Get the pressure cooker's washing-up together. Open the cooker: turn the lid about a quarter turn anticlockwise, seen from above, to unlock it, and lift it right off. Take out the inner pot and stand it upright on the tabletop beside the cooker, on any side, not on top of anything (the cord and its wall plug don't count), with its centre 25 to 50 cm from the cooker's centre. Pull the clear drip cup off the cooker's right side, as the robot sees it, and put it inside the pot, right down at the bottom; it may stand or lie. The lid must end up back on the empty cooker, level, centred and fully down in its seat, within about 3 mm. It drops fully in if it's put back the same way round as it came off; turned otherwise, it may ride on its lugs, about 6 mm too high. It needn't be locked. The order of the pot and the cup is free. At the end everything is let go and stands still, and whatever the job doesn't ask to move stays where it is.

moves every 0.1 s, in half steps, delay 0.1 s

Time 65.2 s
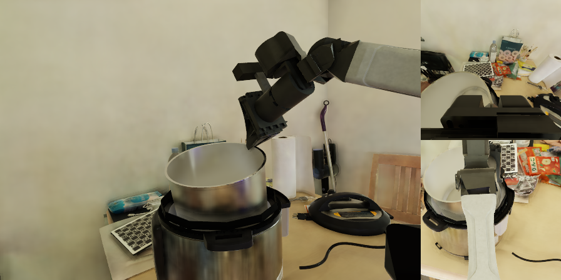C508 R521524386457547577584491553005

R490488495513502494495
R490488495513502494495
R491492496510502494495
R491504496506500494495
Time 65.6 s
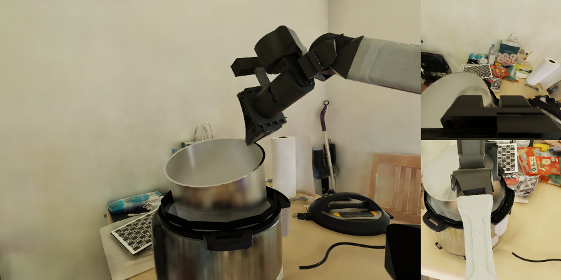C508 R521521386459543580585488551005

R490516495502498492496
R487524494499498491495
R487524494499498491495
R487524494499498491495
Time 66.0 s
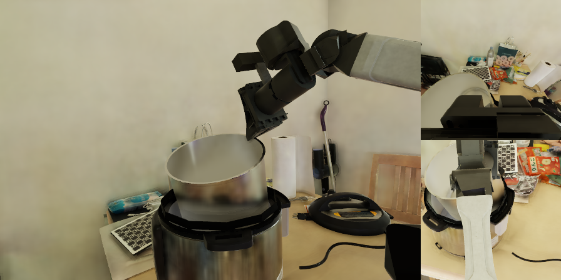C508 R521519386459541581586487550005

R487524494497496492495
R489524498497496492495
R492524498497498495495
R493524500497498495495
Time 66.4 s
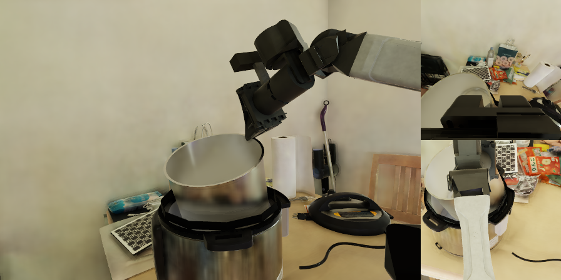C508 R520519385459541582585485550005

R494524499495498496495
R496522498493498497495
R496522498493498497495
R496520498493498497495
R496520498493498497495
R496520498493498497495
R496520498493498497495
R496520498493498497495
R496518498493498497495
R496518498495498496495
R496518498495498496495
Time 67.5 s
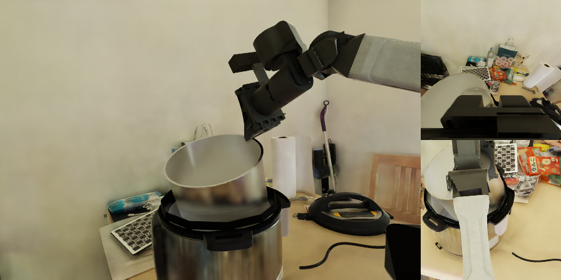C508 R520519385460540582585484550005

R497518499495498496495
R497518499
R499516498
R500516500
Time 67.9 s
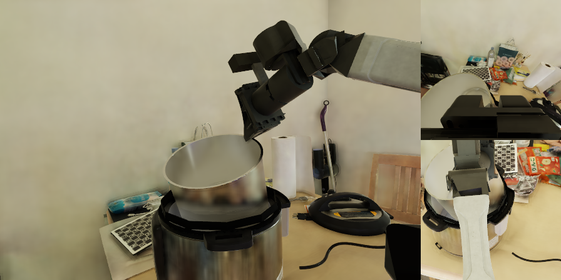C508 R520519385459541582585485550005

R500516500
R500514500
R501514502
R502510503
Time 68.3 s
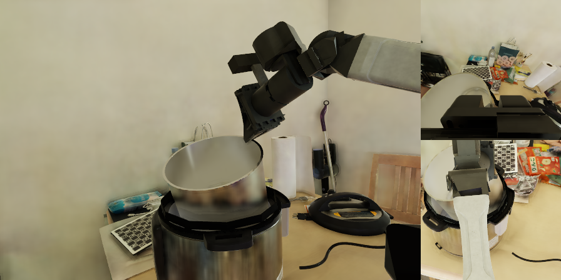C508 R519520385458542581585485551005

R502508503
R507504503
R509498504
R509492504
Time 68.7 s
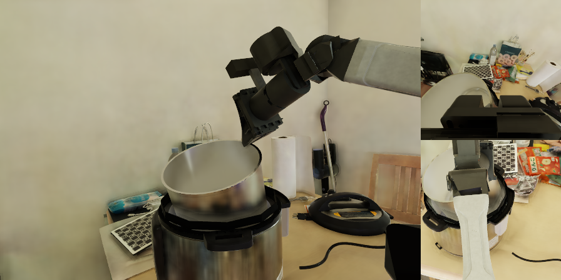C508 R518522385457544579584486553005

R512488504504504500495
R512488504504504500495
R513486501508506497495
R511478498510506496495
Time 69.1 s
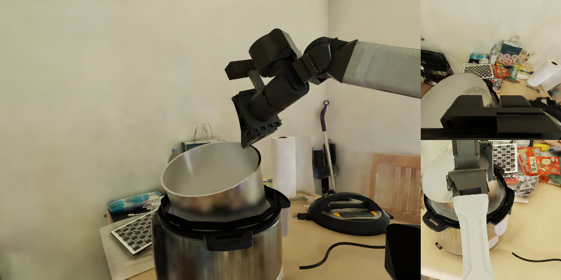C508 R518523385458545579584485553005

R508466495514506496495
R506448494519506500495
R502444492521506499495
R500440488522504500495
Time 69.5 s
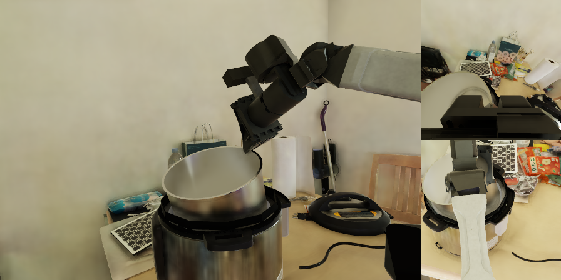C508 R519526384462546580584481551005

R498438489523504499495
R498436489524504501495
R495434489524504501495
R495430489525504503496
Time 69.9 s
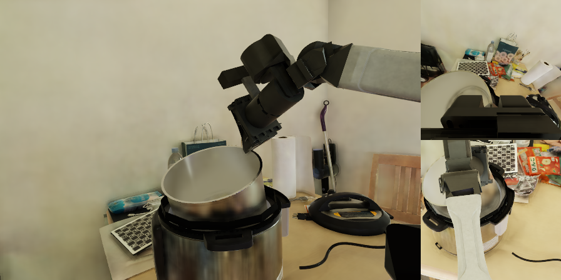C508 R519526383466545582584475549005

R497426488525504503495
R496426490525504503495
R494424490527504504496
R492424488527504504496
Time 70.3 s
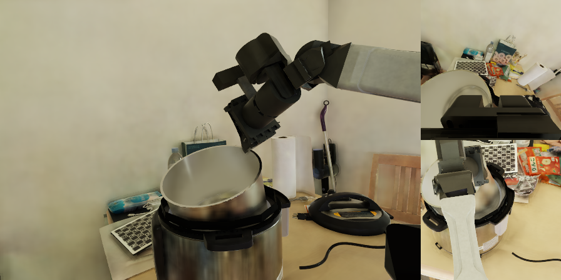C508 R518525381469543584583469547005

R493426493526504507496
R492428495523502509496
R493432497519502511496
R493432497519500514495
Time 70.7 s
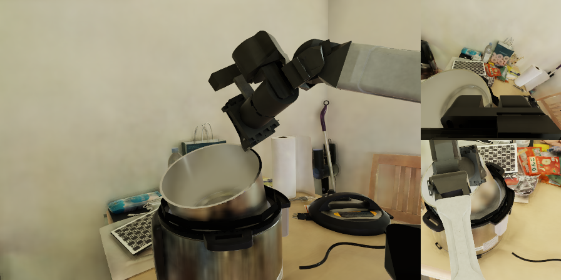C508 R518524381471541586582464545005

R493432497519500514495
R493432497519500514495
R494434499519502514495
R496440500514502515495
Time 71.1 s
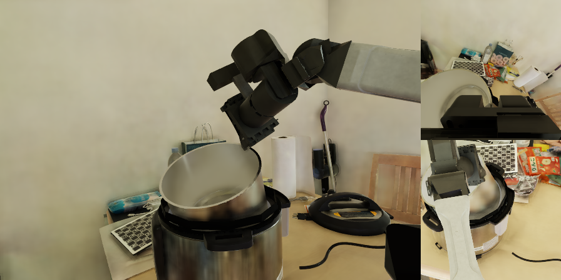C508 R518523380471539587581462544005

R497444499512500516495
R497450499510500515495
R496460498507498515496
R500468496503498512495
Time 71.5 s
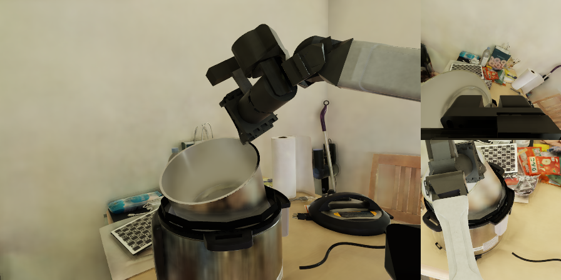C508 R517520381472536589582461542005

R500468496503498512495
R500470496503498512495
R498476497502498511495
R498492497
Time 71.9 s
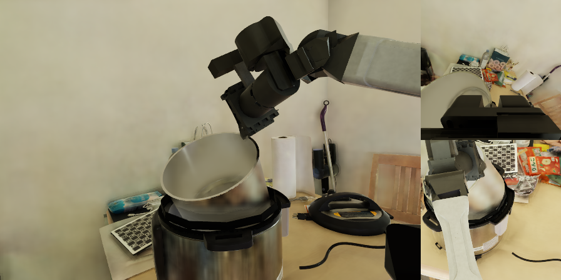C508 R518516381470532590584464541005

R494512499
R493528500494498494496
R493532500493498493496
R494532502495498492496
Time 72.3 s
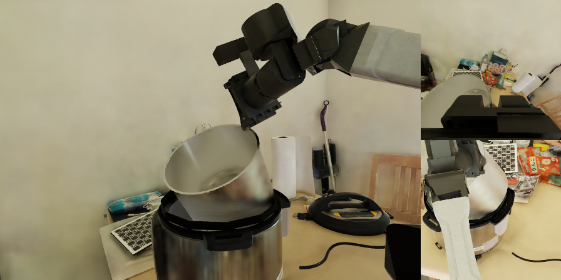C508 R518512380469529590585467540005

R494530502495498492496
R494530502495498492496
R494530502495498492496
R492528498496498490496
R491526496498500489496
R490524495500502486496
R486524493502502485496
R487522491504504483496
R490518495504506483496
R493516497505506485496
R497512499503504486496
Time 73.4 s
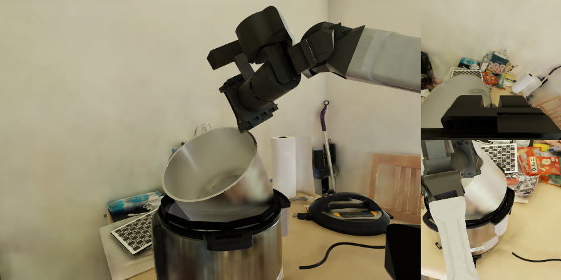C508 R516513379470529591584463540005

R499512498502504489496
R499512498501502490496
R499512498501502490496
R499512498501502490496
R499512498501502490496
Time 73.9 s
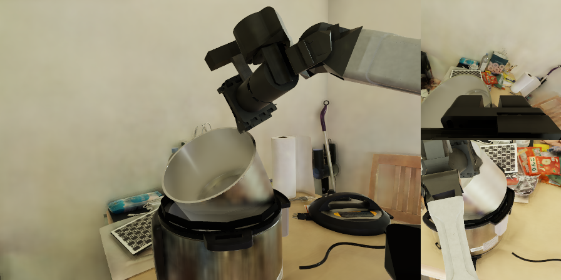C508 R516513379471529591584462539005

R500512500501502490496
R502510499500502493496
R502510499
R502510499
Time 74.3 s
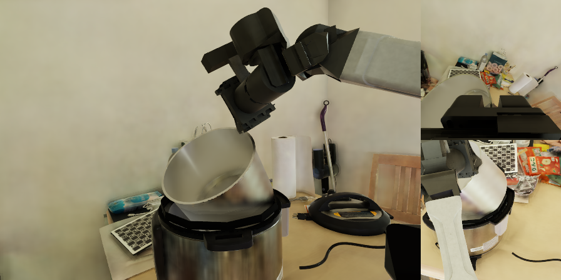C508 R516513379472528592583460538005

R500510500
R500510500
R500510500
R500510500
R500510500
R498512497
R495516496
R494518494500500496496
R494520494
R493520493498500494496
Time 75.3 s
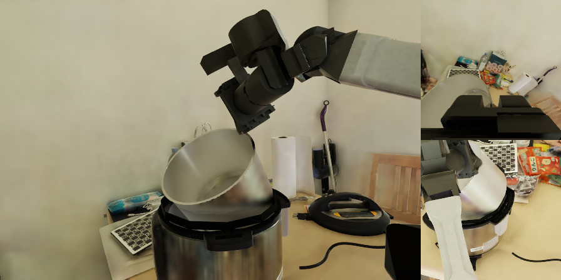C508 R516514379474528592583458537005

R492520491
R490520492498498497496
R490524492498498494496
R490524492
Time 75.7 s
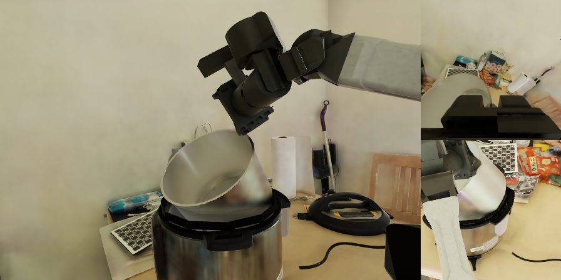C508 R515515378475527593583456535005

R494520494
R497514495
R501508497
R501508497
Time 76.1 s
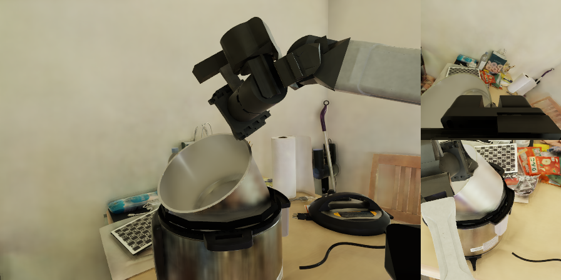C508 R513516377475528593582455536005

R501508497
R502504499
R501498497
R500498496
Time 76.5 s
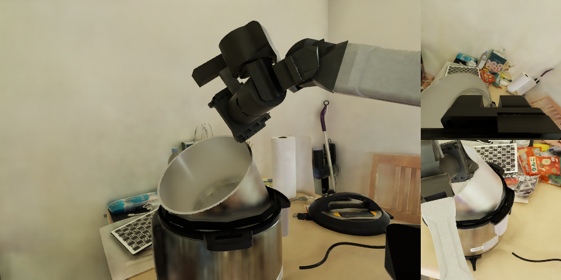C508 R514518377476528593581454536004

R500498496
R498496497
R496494498
R498494497
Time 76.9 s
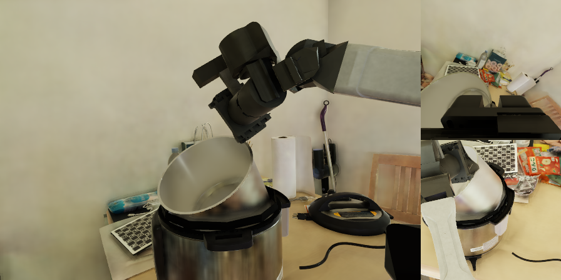C508 R514518377476529593581454535004

R498498497
R498502497
R498504497
R498506497
R496506498
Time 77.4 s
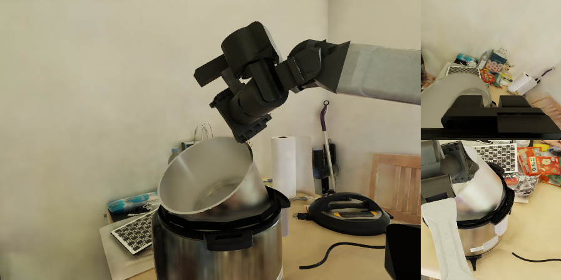C508 R514518377475528593582455536004

R496506498
R496508498
R496506498
R496506498
R496506498
R496506498
R497506499
R497506499
R499506498
R499506498
R500506500
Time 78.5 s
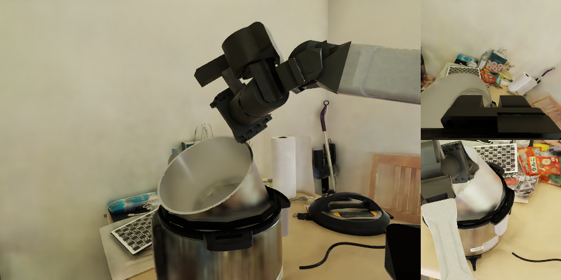C508 R514518377475528593582455536004

R500506500
R499506498
R499502498499500498540
R500500500499500498540
R500500500499500498540
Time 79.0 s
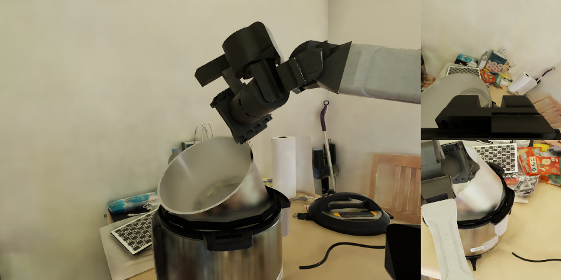C508 R514518377474528593582456536021

R498502501499500498519
R498504501
hold
R498506501
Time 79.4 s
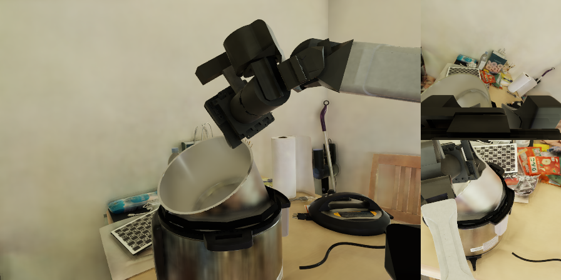C508 R514517377474527593582456536051

R498508501
R497512502
R497514502
R494514502
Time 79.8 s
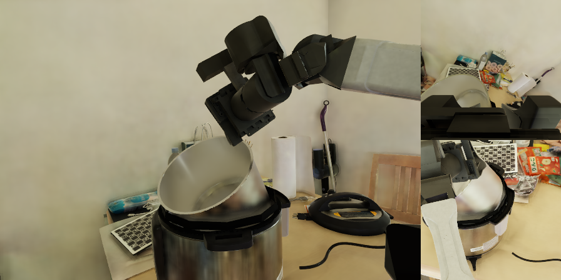C508 R515516377474527593582456536051

R494514502
R495514503
R495512503
R495512503
R495510503
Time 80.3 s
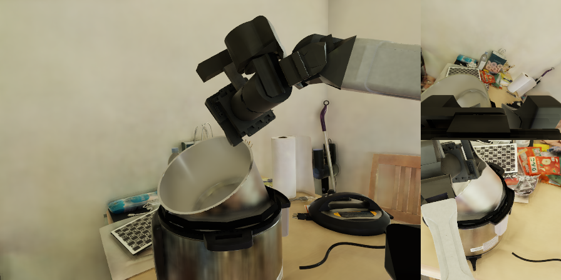C508 R515516377474528593582456536051

R497508502
hold
hold
hold
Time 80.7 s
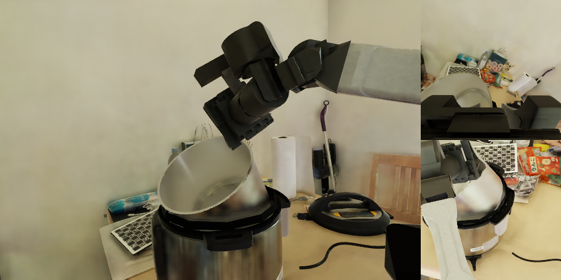C508 R514518377475529592582455536051

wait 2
R509508492507508500500
R516518488513514501500
R519516485514516500500
R517494489513518506500
R516470495513520513500
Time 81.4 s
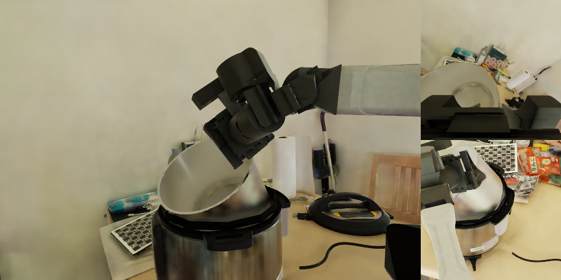C508 R515527376480530593580450533051

R521466499510524515500
R521478503504524514500
R517486504499522510500
R513508506493520504500
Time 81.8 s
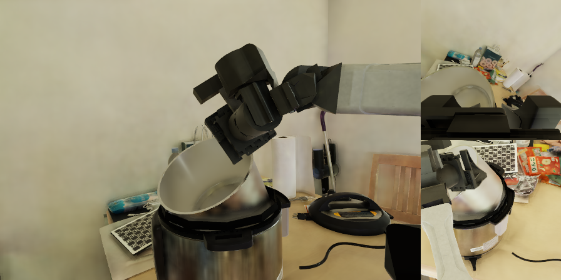C508 R517523377487525596585453524051

R514528507489520498500
R515534505490516495500
R516528499491512494500
R518518498495508496500
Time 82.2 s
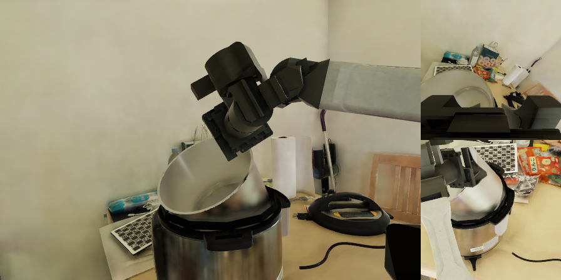C508 R516524377492527596587456520051

R514506500499508498500
R513502501500506500500
R513500501500506500500
R508500502
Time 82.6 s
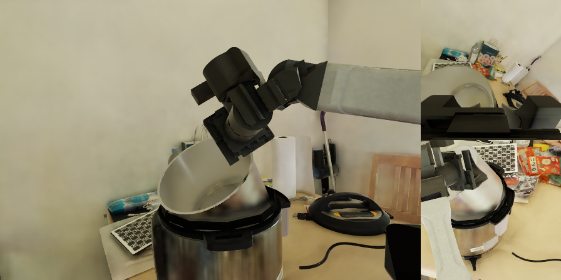C508 R517526377494529595587455519051

R507500503
R504498502
hold
hold
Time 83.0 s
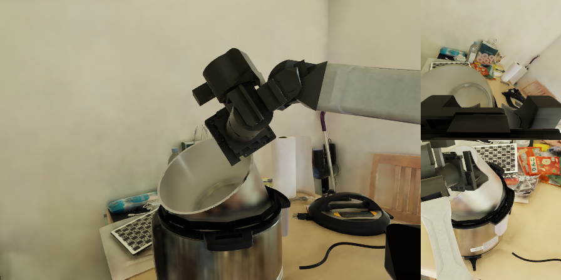C508 R518526377496529596587455518051

hold
hold
hold
hold
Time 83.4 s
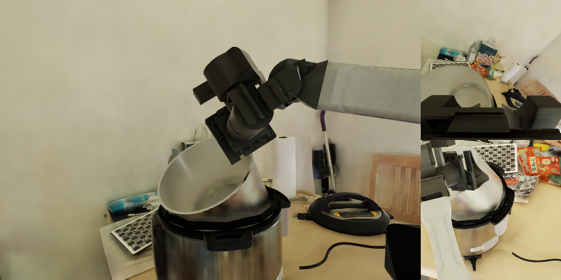C508 R518526377496529596588455518051

R498502501500500500460
R498502501500500500460
R498502501500500500463
R498502501500500500484
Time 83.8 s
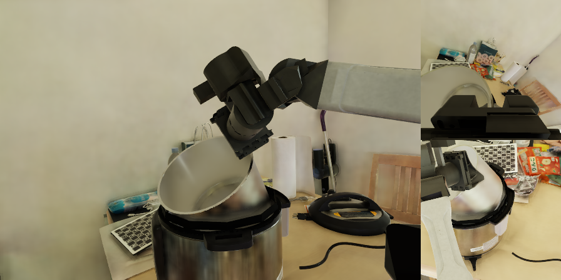C508 R518525378496529596588456517012

R498502497500496496491
R498502497498496494491
R498502497498496494491
R498502497498496494491
R499502498498496494491
R501502497498496494491
R502502499500498496491
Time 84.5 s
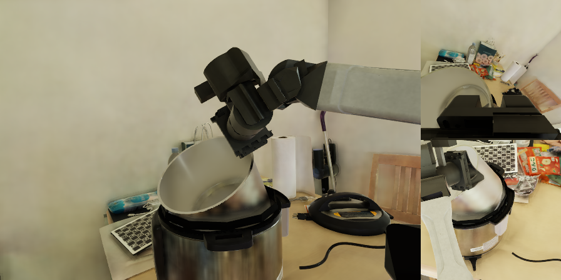C508 R518525378497528596589457516009

R506468491506498501491
R513434487512498507491
R518400479518500513491
R527370471523500521491
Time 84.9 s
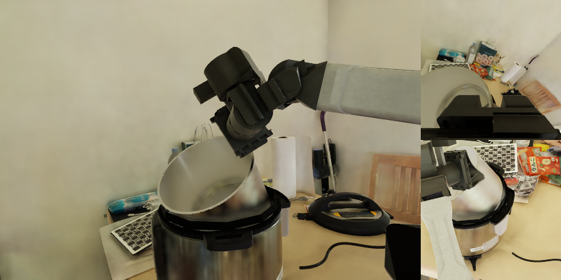C508 R518525378496528596588455517009

R535340461527502528491
R535344461527502530492
R535350461523504533492
R535356461523504535492
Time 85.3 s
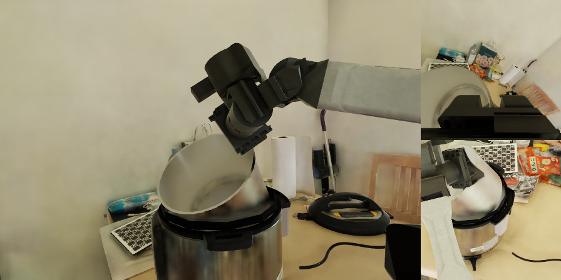C508 R518523378495526596585451518008

R538366466522506534493
R549344462525508539493
R551348465524510537493
R552354469524510537493
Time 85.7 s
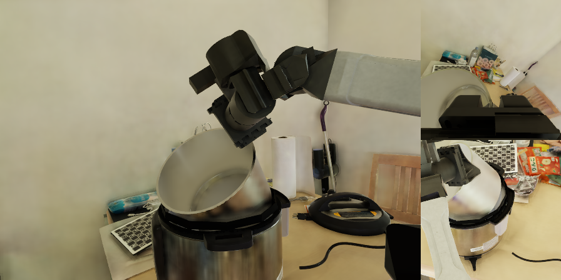C508 R517518375491524597585452520007

R565342464525512539494
R563356472523514540494
R560368478521516541494
R567352471524516544494
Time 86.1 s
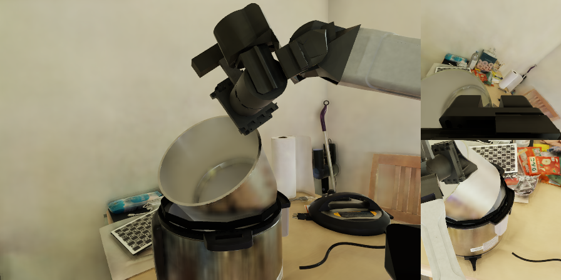C508 R518511372488522597584451521006

R563360476522516545494
R561364477522518545494
R561370480521518544494
R570370476521518544494
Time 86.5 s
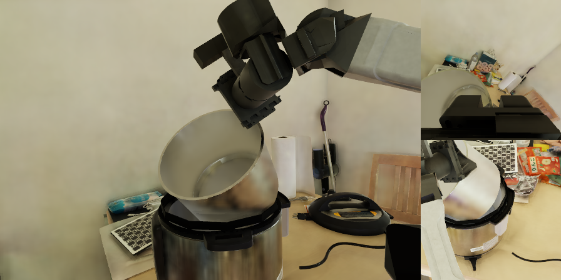C508 R519508371488521597585451521006

R577374475520518542494
R573380477519518540494
R575384476518518539494
R571392478515518538494
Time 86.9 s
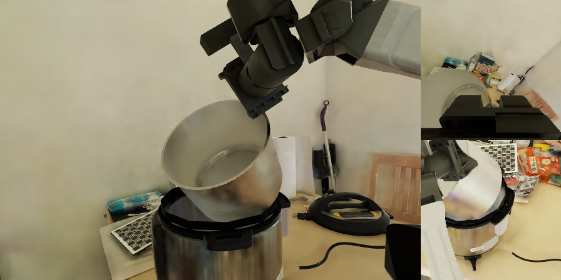C508 R523503369488519597586452520006

R567400479515516538494
R564402478514514536494
R563406479514514536494
R563408479514514536494
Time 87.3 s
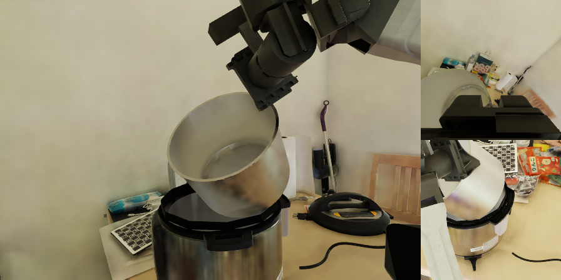C508 R525501368489519598586452519006

R560410478514514536494
R555414482514514536494
R550418485514514536494
R542422488515514538494
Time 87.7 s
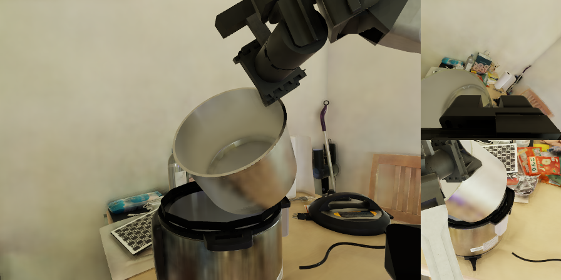C508 R528499367490519598586452519006

R540422489515512538494
R540422489515512538494
R539422487515512538494
R534426490515512538494
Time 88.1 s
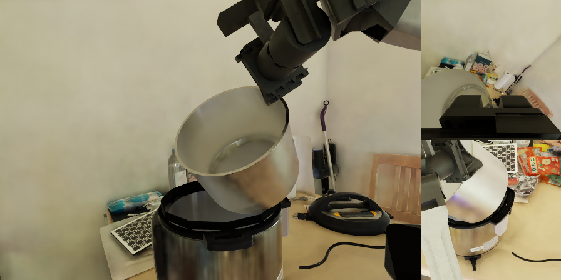C508 R529498366490519598586452518006

R525436494513510535494
R509456499511508529494
R489476505508502523494
R477490508505498518494
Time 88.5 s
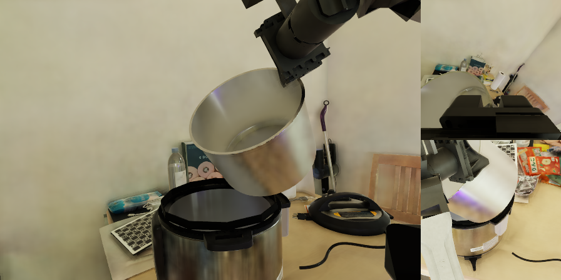C508 R536490364495514599591459510006

R474496507503496512494
R477500505503496508494
R480502506
R482506505
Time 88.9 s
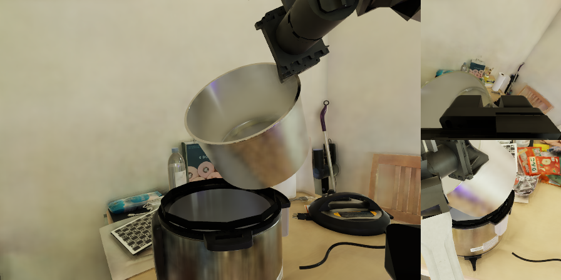C508 R535488365495511599593465509006

R483510504
R488512503498496497494
R489512502497496495494
R492512503497498495494
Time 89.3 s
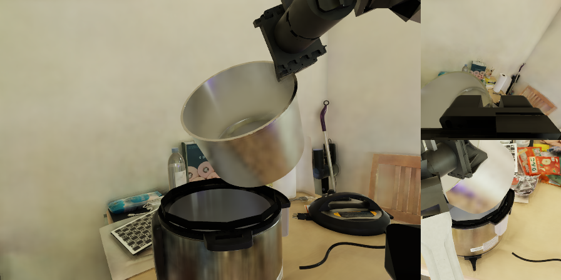C508 R534488365493511599594467510006

R497506499
R503502498
R511496495
R512494497
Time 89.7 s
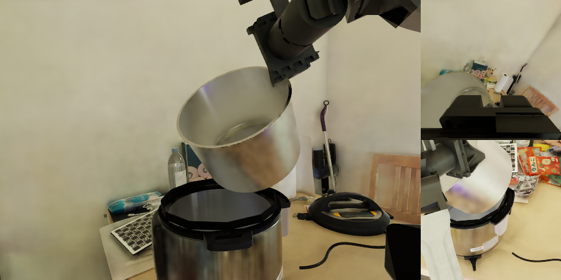C508 R532489366492512599593465511006

R511494498
R508496497
R506496498
R504498500
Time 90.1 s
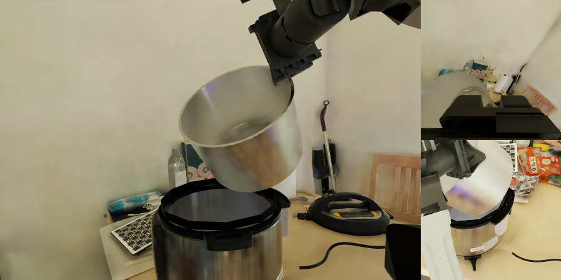C508 R533489365492512599593465511006

R504498500
R504496500
R504496500
R534494497499502498494
R563492495498500497494
